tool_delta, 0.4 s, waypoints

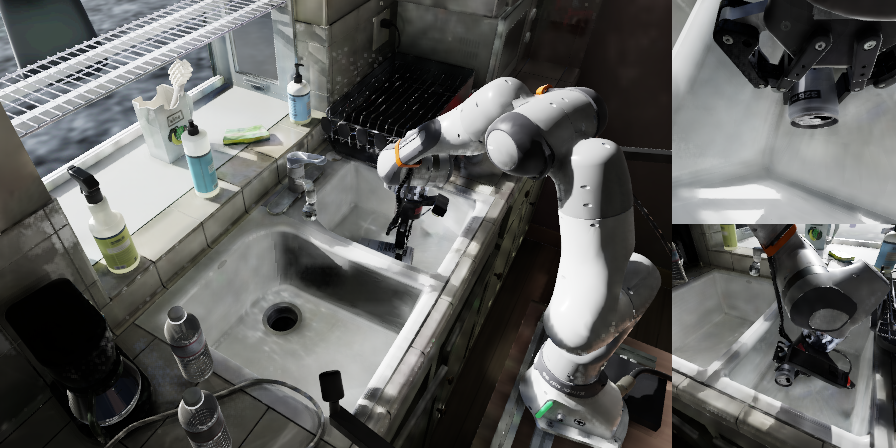R 165 1005 952, -14 90 -41, 27 43 86, 55. Camera 907, -1 68 73, 100 2 0

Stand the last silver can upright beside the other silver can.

R464505387472455491499
